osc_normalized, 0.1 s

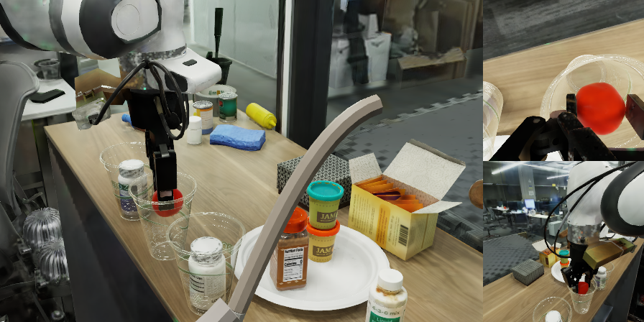R 453 172 95, 1 0 -100, 25 97 0, 43. Camera 204 -490 472, 45 79 -42, 87 -50 0

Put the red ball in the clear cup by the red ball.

[0.000, 0.000, 0.000, 0.000, 0.000, 0.000, 0.95]
